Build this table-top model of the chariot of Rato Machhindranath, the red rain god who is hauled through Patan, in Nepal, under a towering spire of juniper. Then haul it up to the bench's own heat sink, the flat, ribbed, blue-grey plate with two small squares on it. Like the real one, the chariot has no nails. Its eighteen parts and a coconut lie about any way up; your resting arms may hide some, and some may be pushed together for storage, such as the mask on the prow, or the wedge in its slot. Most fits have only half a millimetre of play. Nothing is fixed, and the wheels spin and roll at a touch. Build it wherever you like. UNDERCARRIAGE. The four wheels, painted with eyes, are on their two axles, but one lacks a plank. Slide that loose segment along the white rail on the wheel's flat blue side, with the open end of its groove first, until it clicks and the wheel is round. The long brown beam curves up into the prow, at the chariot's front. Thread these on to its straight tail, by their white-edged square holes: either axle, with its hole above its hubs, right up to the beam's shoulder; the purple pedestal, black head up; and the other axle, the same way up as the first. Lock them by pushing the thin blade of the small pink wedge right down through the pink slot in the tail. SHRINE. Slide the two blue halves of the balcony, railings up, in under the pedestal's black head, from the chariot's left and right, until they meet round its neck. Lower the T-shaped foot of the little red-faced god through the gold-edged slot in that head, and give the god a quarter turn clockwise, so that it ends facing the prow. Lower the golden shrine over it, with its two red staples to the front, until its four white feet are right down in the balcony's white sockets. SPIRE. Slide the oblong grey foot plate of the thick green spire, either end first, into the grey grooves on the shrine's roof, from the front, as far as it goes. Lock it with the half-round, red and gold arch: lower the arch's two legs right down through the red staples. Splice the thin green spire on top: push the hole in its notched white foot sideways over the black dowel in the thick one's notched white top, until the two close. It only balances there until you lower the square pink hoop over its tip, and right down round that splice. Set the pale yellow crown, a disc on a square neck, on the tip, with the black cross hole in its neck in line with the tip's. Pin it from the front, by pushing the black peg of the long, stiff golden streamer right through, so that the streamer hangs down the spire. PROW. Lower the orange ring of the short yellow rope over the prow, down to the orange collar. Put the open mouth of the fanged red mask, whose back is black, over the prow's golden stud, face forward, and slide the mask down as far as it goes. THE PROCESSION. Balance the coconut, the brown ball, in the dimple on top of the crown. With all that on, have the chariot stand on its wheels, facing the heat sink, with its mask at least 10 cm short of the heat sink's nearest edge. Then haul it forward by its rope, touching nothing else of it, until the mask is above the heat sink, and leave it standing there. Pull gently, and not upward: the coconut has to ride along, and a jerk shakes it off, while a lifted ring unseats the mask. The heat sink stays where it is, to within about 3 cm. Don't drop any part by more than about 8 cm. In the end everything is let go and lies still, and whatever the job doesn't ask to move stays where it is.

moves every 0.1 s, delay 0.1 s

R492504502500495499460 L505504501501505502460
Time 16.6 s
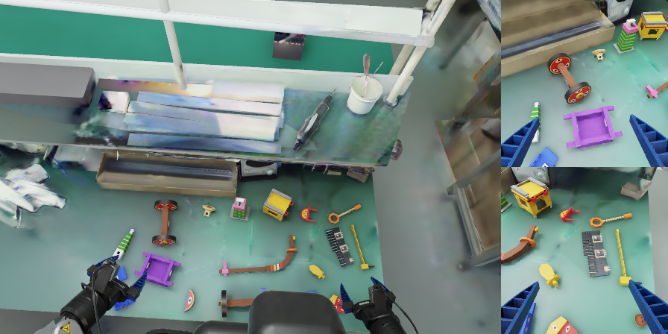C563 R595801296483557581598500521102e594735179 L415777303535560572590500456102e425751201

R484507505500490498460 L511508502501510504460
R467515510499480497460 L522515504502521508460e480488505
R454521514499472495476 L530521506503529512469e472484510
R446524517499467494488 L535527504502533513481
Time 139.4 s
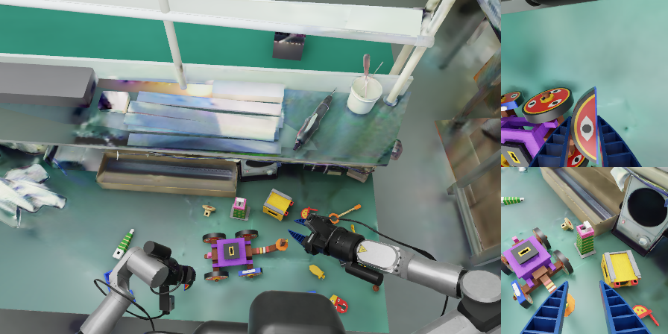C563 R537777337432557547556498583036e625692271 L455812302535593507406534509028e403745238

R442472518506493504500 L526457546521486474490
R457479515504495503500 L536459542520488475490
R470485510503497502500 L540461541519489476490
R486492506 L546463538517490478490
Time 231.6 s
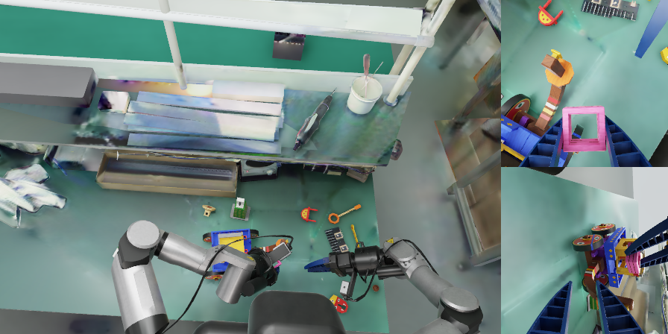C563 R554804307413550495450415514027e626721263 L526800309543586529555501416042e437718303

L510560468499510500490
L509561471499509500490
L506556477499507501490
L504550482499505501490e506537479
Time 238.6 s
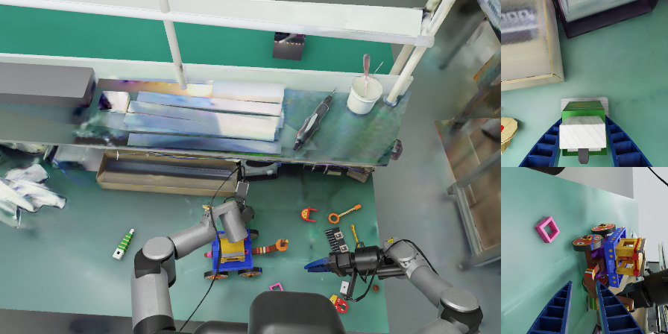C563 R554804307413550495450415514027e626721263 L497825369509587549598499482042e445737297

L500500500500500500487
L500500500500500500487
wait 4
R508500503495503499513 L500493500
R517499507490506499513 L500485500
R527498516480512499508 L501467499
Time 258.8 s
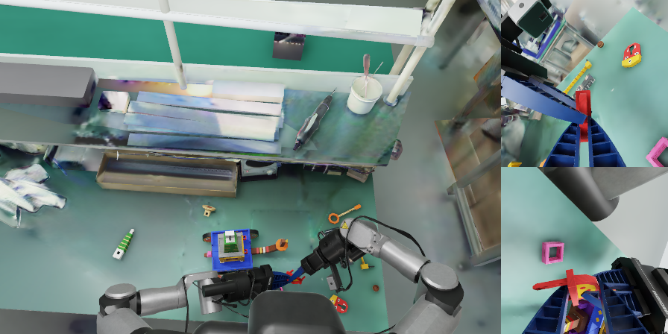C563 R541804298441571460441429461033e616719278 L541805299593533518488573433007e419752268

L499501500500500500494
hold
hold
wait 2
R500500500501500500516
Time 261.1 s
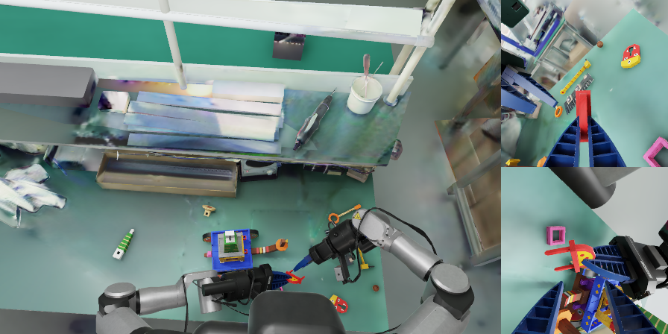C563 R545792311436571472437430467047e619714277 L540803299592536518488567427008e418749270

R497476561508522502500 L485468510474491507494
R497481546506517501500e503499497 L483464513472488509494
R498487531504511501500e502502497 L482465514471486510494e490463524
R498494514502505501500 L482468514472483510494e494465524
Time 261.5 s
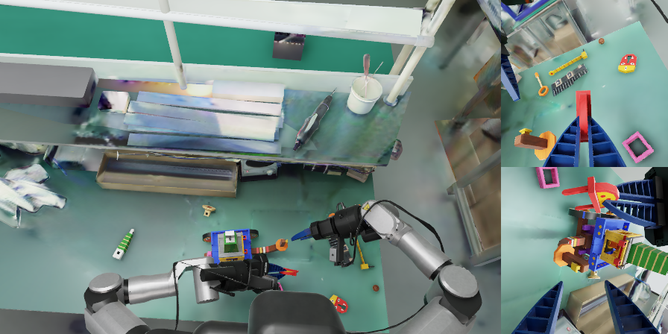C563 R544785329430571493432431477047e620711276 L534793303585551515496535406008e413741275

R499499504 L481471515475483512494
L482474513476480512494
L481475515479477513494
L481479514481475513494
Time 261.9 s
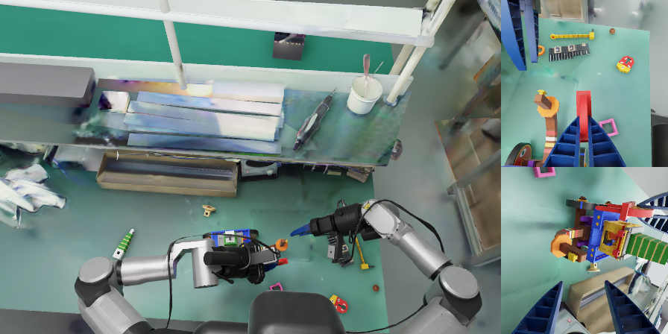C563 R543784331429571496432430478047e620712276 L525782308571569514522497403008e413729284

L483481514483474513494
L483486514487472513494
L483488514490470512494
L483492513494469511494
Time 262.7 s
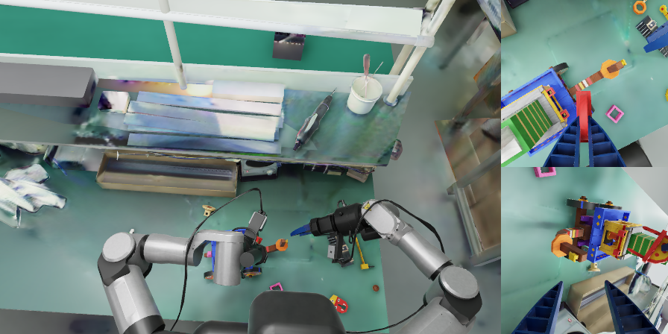C563 R543784331430571496431431478047e620712276 L509776319523591534593490464008e429723298

L484509511508470506494
L488513507507477504494e522495509
L491516505506484503494e515491507
L493514504504492503494
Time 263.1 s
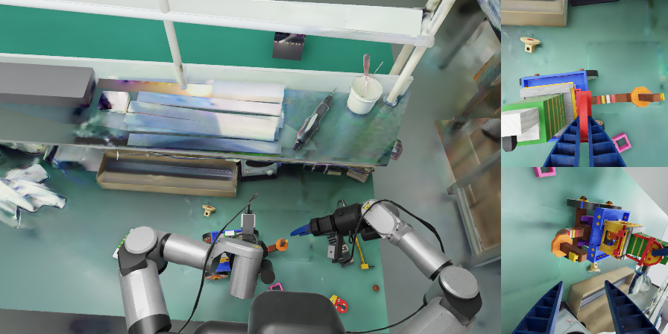C563 R543784331430571496431431478047e620712276 L503780323501588547600497503008e439724302

L497511500502497501494
L499506500e501492502
L499503499e500490503
L498499501
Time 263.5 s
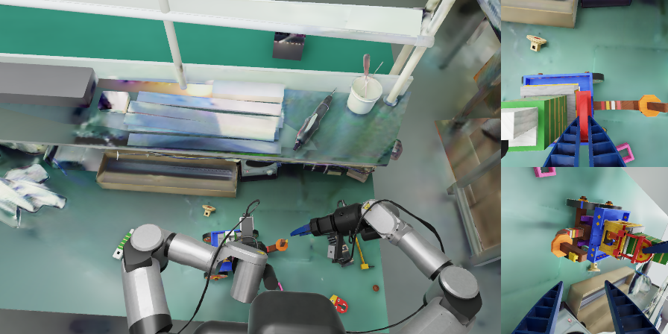C563 R543784331430571496431431478047e620712276 L502783324498587550600498508008e441722303

hold
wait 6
L499501500501500501494
L499501500502501503494
L501504500e508487505
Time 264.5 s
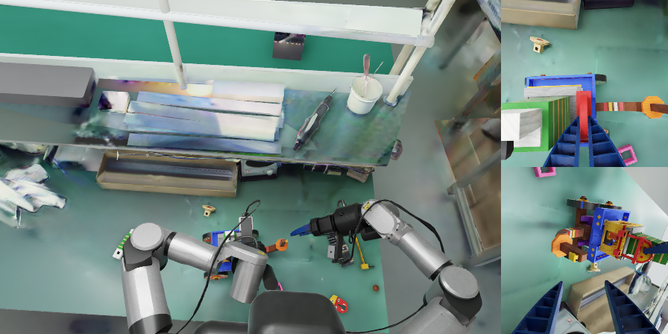C563 R543784331430571496431431478047e620712276 L501784324496586550600499508008e441721303

L501506501e507483506
L498505502
L499504501
L500503501e504491503
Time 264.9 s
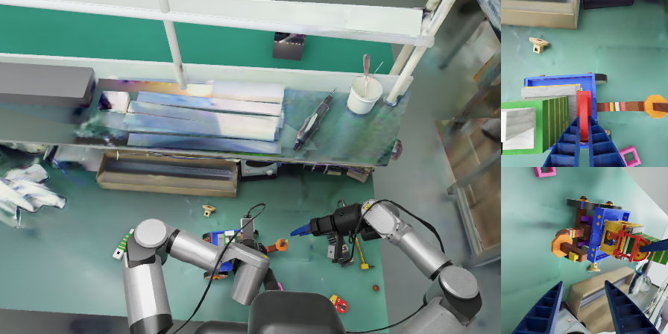C563 R543784331430571496431431478047e620712276 L502785323496586551600501507008e443717305

Le504491503
hold
L498501500
L498501500
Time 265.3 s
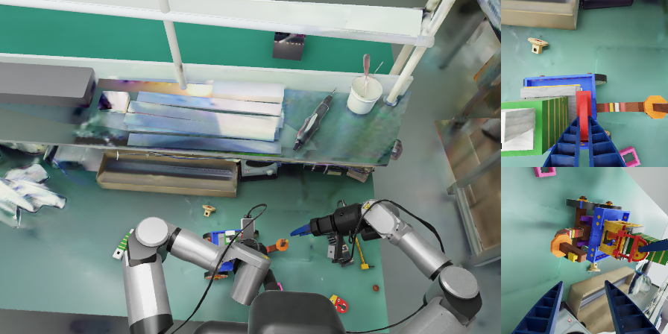C563 R543784331430571496431431478047e620712276 L502786324496586551600500507008e444715305

hold
hold
hold
hold
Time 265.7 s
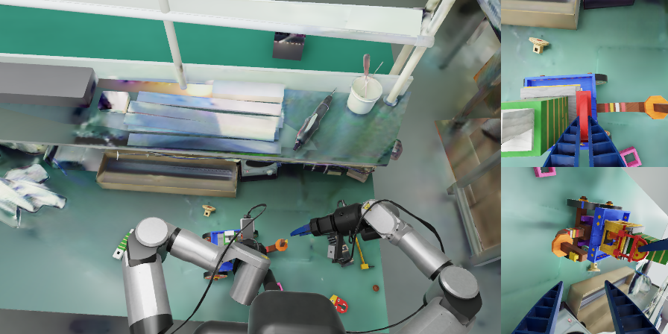C563 R543784331430571496431431478047e620712276 L502786324496586551600501507008e444714305

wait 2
L500501500
L500502501500499501494
L500506501e508490503
L500508500500500502494e511488504
L500507501501501503494
L501508500
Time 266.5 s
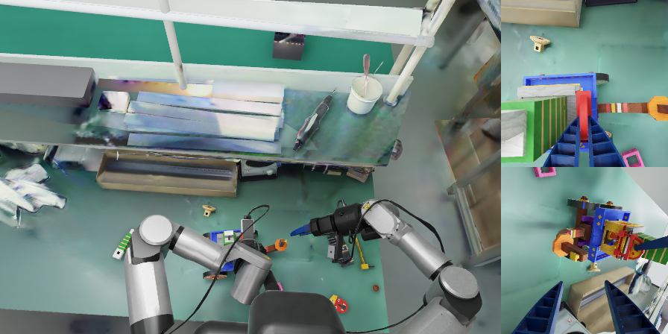C563 R543784331430571496431431478047e620712276 L501788324494586551600503508007e446712306

L501509500500500502494
L501510500e511494502
L502508500e511490502
L501504500500500502494
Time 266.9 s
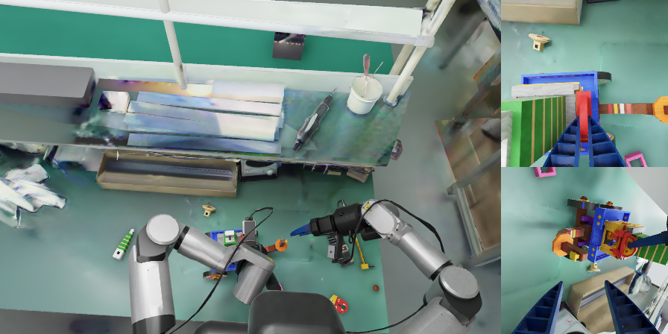C563 R543784331430571496431431478047e620712276 L502792324492586551600505508007e449712307

L500502500
hold
hold
hold
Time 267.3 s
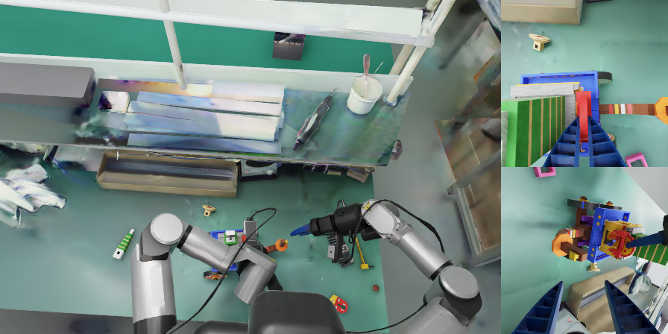C563 R543784331430571496431431478047e620712276 L502792324491586551599506508008e451710307

hold
L500501500500500500514
L500501500500500500510
L500501499500500500507
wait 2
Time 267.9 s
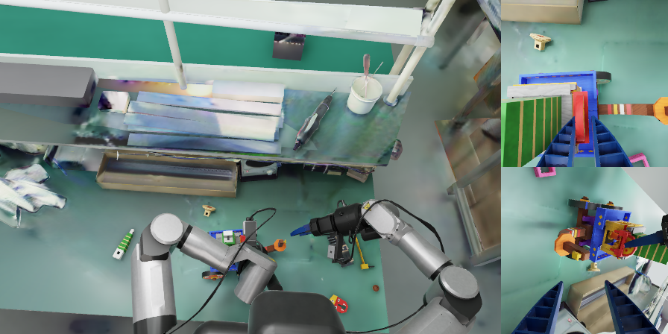C563 R543784331430571496431431478047e620712276 L502793324490586551599506508017e451710307

hold
hold
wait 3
L501495497
L501490495
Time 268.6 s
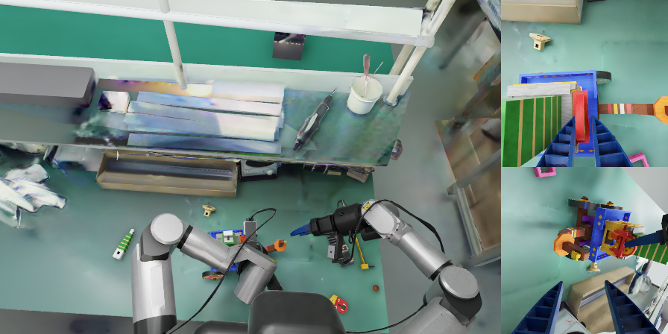C563 R543784331430571496431431478047e620712276 L502793323490586551599506508017e451710307

L503480489
L503472485e509474502
L504469484e512468502
L504469486
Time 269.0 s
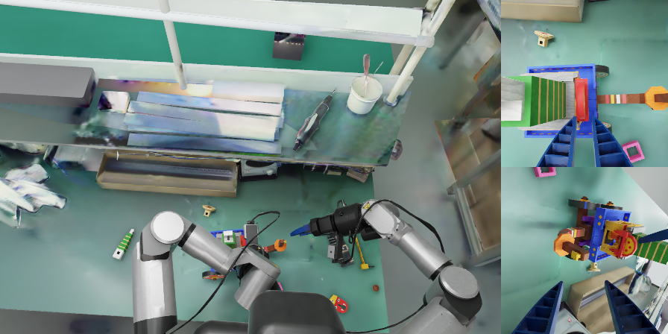C563 R543784331430571496431431478047e620712276 L503785318490586550599506509017e453705308

L501478489
L499487491499502500500e502476498
L483499489491504499500e475477496
L468504489486506499500
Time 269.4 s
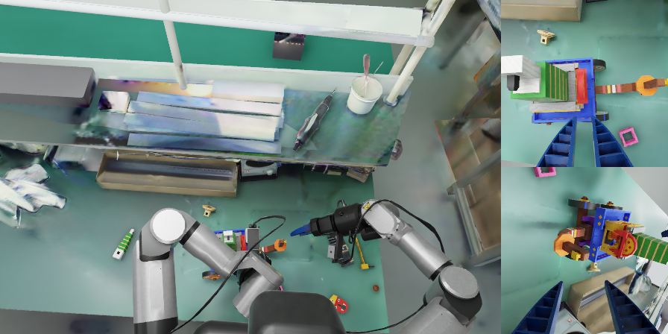C563 R543784331430571496431431478047e620712276 L503778313492588548600506506017e452696307

L449512485479507497500
L441516482474509494500
L434518486477508490500
L434520490480507486500
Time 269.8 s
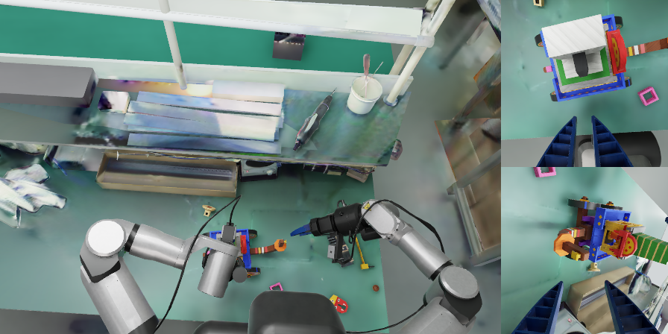C563 R543784331430571496431431478047e620712276 L484783306505598520599498488017e422692295

L431523493484505485500e434498425
L430524498488504483500e452497431
L430526502493502483500e467496442
L445519504497499487500e481495461
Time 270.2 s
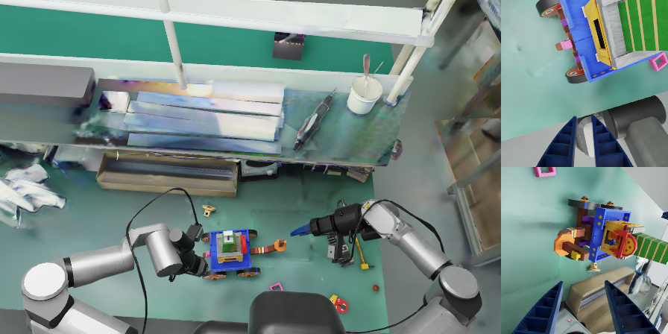C563 R543784331430571496431431478047e620712276 L462790302525597499595475479017e398691272

L446519506499498488500e488497471
L459515504500498493500
L458518507503498494500
L471513506503499496500
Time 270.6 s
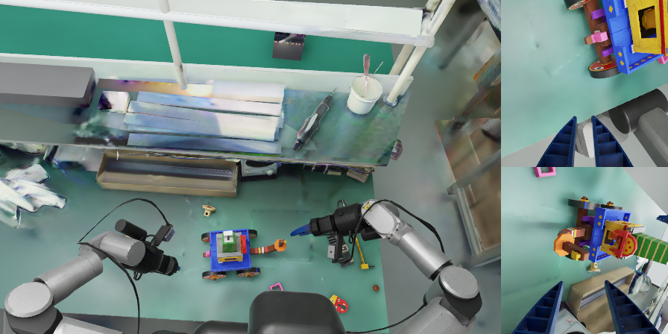C563 R543784331430571496431431478047e620712276 L445797304540592499589461477017e394690261

L460518507503496496500
L474511506504499495500
L456520511506496498500
L449525517511498498500
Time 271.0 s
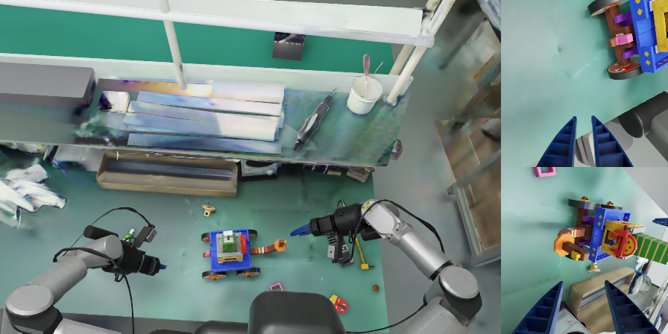C563 R543784331430571496431431478047e620712276 L432803307546589505587457475017e393693259

L437531522513496503500
L439531523514496506500
L442531526514497511500e497531494
L443532527513497514500e497539487
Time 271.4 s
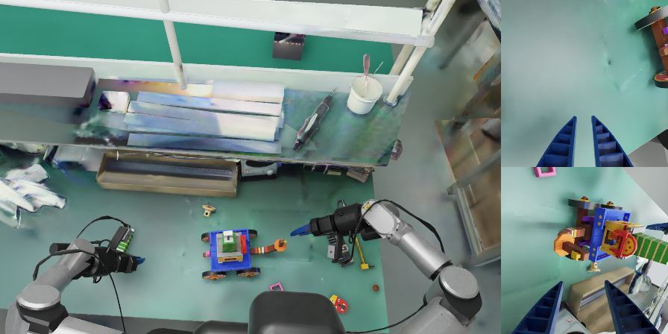C563 R543784331430571496431431478047e620712276 L408814316541588523589467469017e392701260

L448529530513499516500
L449528529511499517500
L466520523507500513500
L478513517505500509500
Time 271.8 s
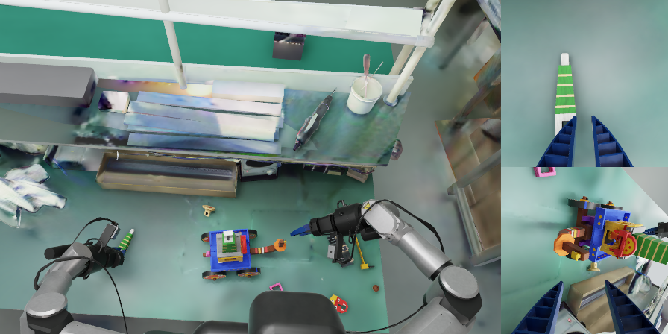C563 R543784331430571496431431478047e620712276 L388826327520590538594493467017e393715258

L489505509502501505500
L496501504
L499499502e500504497
Le500504496
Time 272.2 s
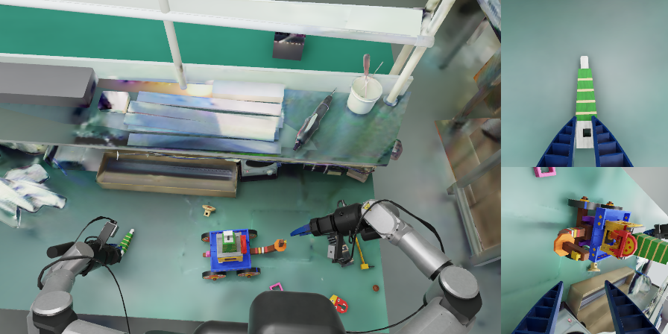C563 R543784331430571496431431478047e620712276 L384828330515591540594500466017e394719259

hold
hold
L499499501
L499499501
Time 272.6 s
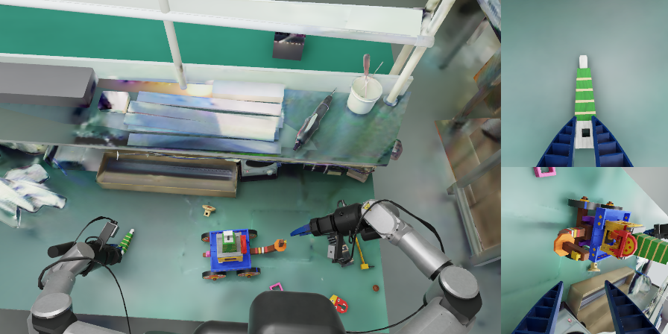C563 R543784331430571496431431478047e620712276 L384828330515591540594500466017e394719258

hold
hold
hold
hold
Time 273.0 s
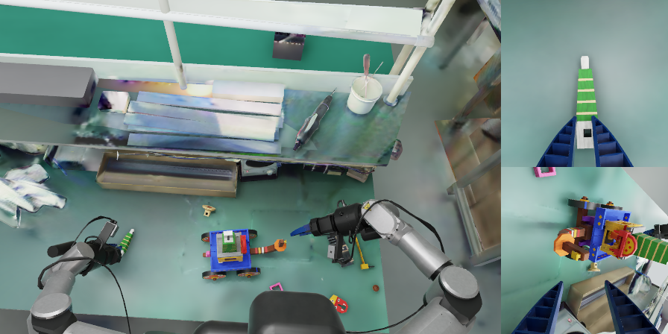C563 R543784331430571496431431478047e620712276 L383828330514590540594500466017e394719258

L500500500500500500535
L500500500500500500535
L500500500500500500523
L500500500500500500505
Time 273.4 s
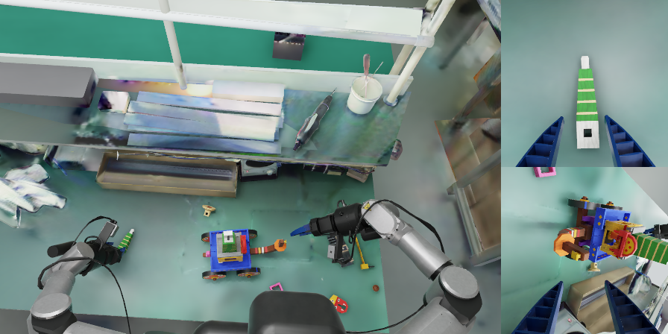C563 R543784331430571496431431478047e620712276 L383828330514590540594500466048e394720258

hold
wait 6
L502506502501500499500
L503512505
L504519507
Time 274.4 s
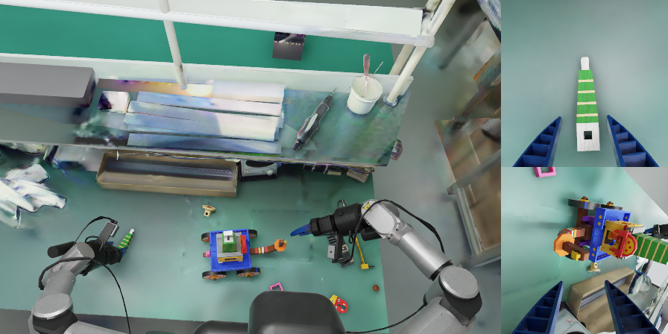C563 R543784331430571496431431478047e620712276 L384830330515590541594500466051e395722259

L504520510
L505516509
L503511508
L501505505e506513500
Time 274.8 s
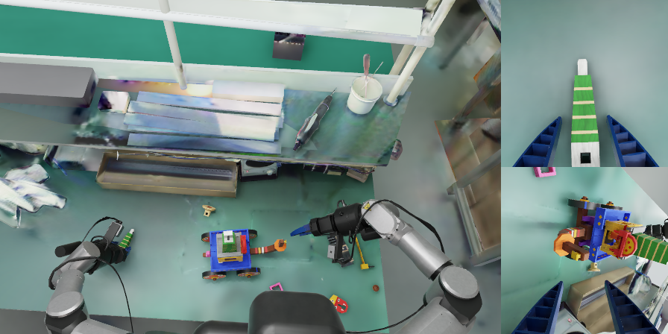C563 R543784331430571496431431478047e620712276 L385837333515590540594499466051e398730261

L500501502
L499500500
hold
hold
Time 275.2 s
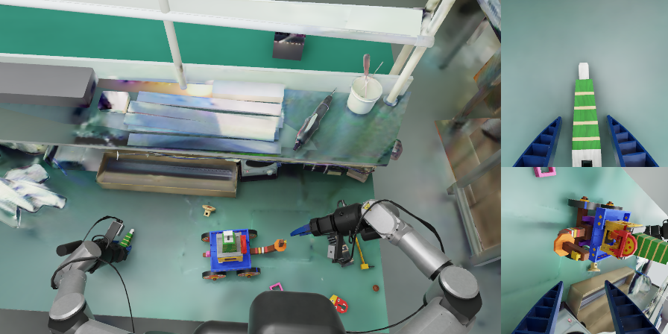C563 R543784331430571496431431478047e620712276 L385838334515590541594499466051e400733261

L500500500500500500461
L500500500500500500461
L500500500500500500473
L500500500500500500485
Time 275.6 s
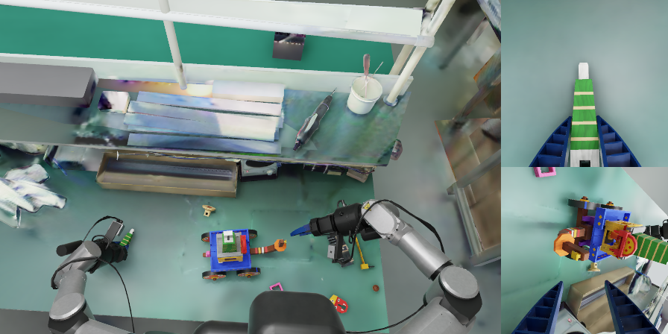C563 R543784331430571496431431478047e621711276 L385838334515590541594499466027e400732261

L500500500500500500485
L500500500500500500485
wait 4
R500498492499502500494 L500493500
R499496484498503501494 L500486500
R486498469497504502500 L505476493501501499490
R473499460496506503500 L512470485501502497490
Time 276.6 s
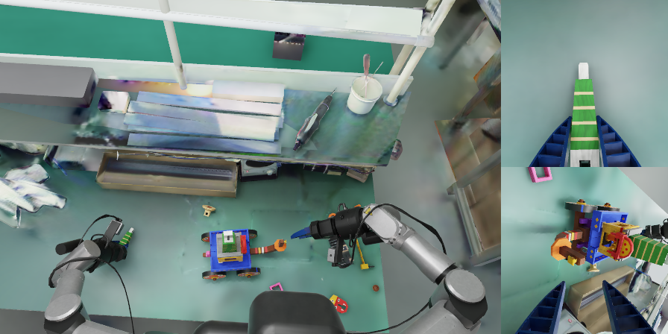C563 R542783328429570498431430482042e623710274 L386834334516590541594499466027e397729258

R456504457496504503500 L526472471501503494490e481471464
R446509462496504502500 L538477462502504492490e485476457
R437511466497502503500 L547481455503505490490
R435512470497501503500e480518523 L549482454503506489490
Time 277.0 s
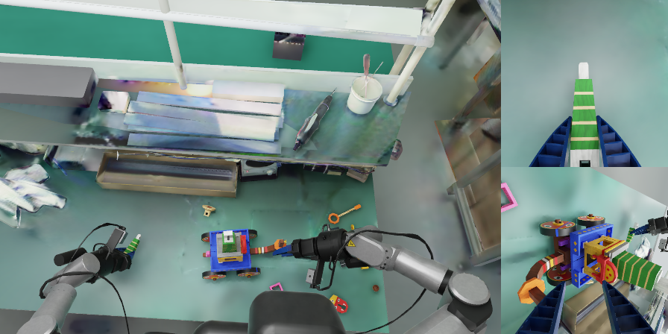C563 R525786313427568501432427492042e623710272 L399823323526586543592492461027e391719245

R434513473497501502500e472522528 L552484456502506488490
R432512475498501502500 L553484459502506487490e503505453
R435513477499500502500 L556483463503506487490e508516449
R437513479499500502500 L556481467504505487490
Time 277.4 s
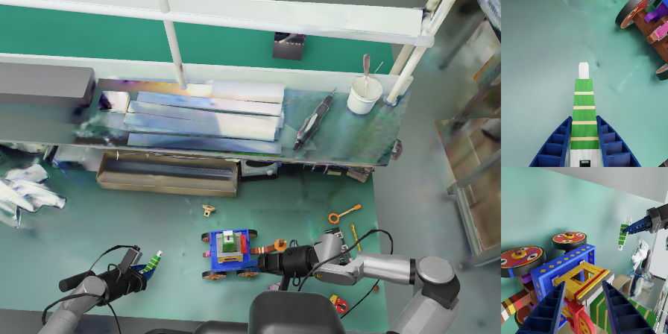C563 R499791304425567501433425497042e612718282 L422816306545578543585478452027e391716229

R454511484 L560481473504507485490
R469507491498501501500 L563482475504507484490e525537458
R487505497e490517497 L564482484506507484490
R495502499e497509496 L565482490506508484490
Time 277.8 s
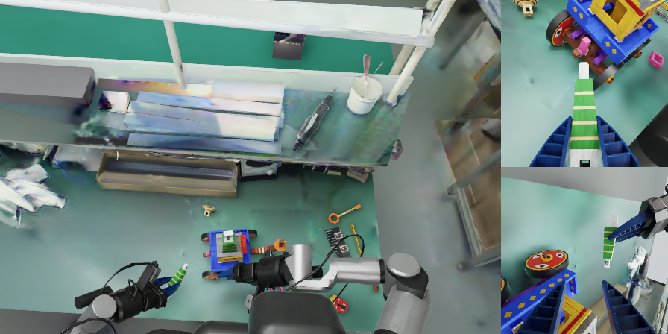C563 R483795298424566501434424498042e601729286 L447809295564564542573465442027e399727213

L560485499505508484490
L556487505505507485490e540551497
L539492508504504489490e532539502
L525494509503502493490
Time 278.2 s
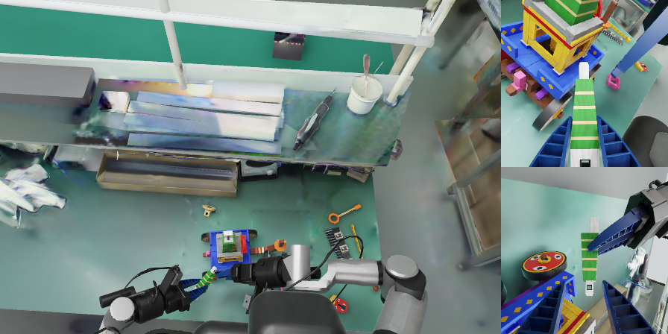C563 R482795298424565501435424499042e600731285 L470804294580546538558455432027e412745208

L510498505501501497490
L504499502
hold
hold
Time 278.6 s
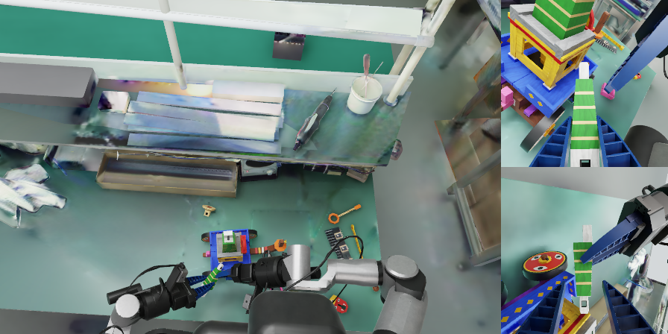C563 R482795298424566501434424499042e600732285 L474804296582542538555454431027e416749209

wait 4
R496504500501499501507
R491508501501499501507
R486513501501499501505
R483514501
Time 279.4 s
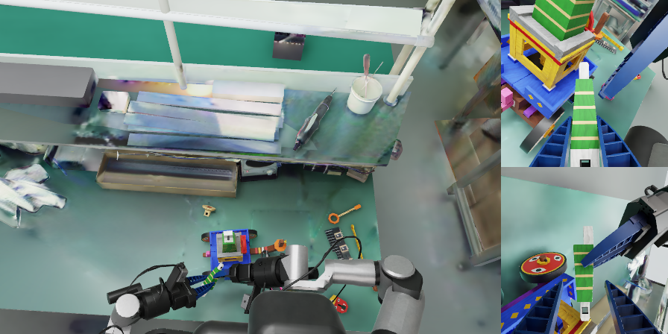C563 R480797298424565501435424498048e598733285 L474803296583542538555454431027e416749209

R486512500
R490509500
R495505500
R498502499
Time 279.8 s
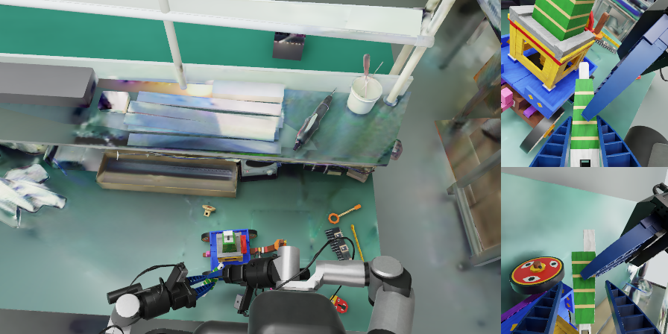C563 R475802299424565501435424497049e593737285 L474803296583542538555454431027e416749209

hold
hold
R500499500500500500461
R500499500500500500461
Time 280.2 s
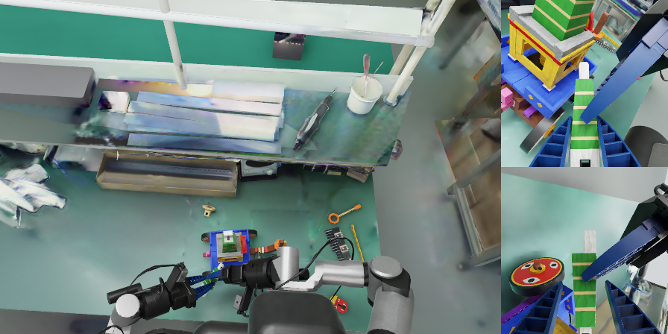C563 R475802298424565501435424497043e593737285 L474803296583542538555454431027e416749209

R500500500500500500473
R500500500500500500487
R500500500500500500487
R500500500500500500487
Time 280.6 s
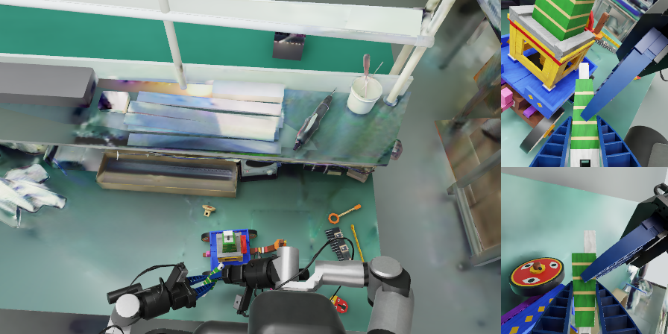C563 R475802298424565501435424497023e593737285 L474803296583542538555454431027e416749209

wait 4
L500499500500500500516
L500499500500500500516
L500500500501500500512
hold
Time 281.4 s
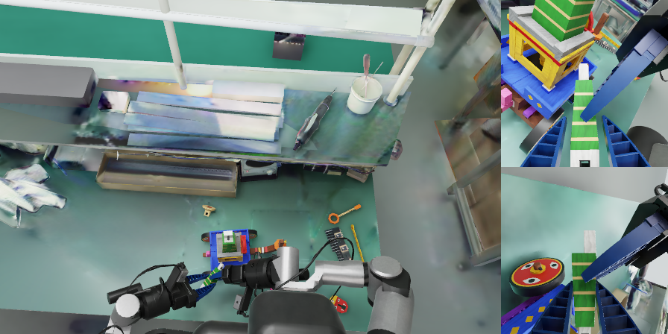C563 R475802298424565501435424497023e593737285 L475803296583542537555454431040e417750209

Le496497501
Le494496502
Le494496502
Le494496502
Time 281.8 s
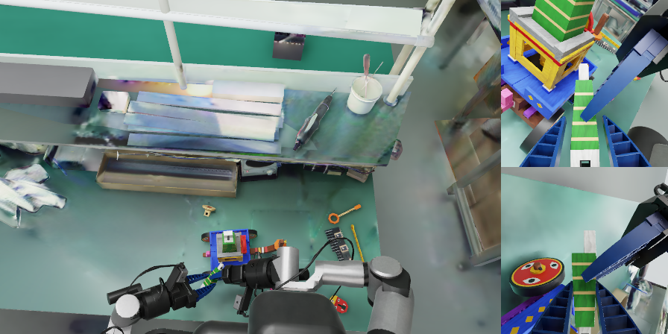C563 R475802298424565501435424497023e593737285 L475803296583542538555454431041e418751209

Le494496502
Le494496502
Le493495502
Le493495502
